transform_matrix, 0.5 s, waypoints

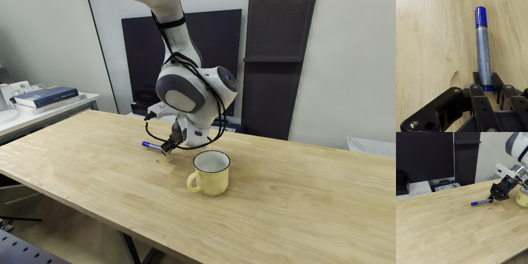R 556 -25 27, 14 64 -76, 98 -20 1, 19. Camera 81 -334 393, 81 33 -48, 34 -94 -6
matrix: 0.150 0.979 0.139 0.556 0.741 -0.204 0.640 -0.025 0.655 0.006 -0.756 0.027; gripper: 0.019

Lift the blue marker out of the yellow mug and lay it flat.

matrix: 0.160 0.978 0.135 0.558 0.739 -0.209 0.640 -0.024 0.654 -0.002 -0.756 0.020; gripper: 0.000
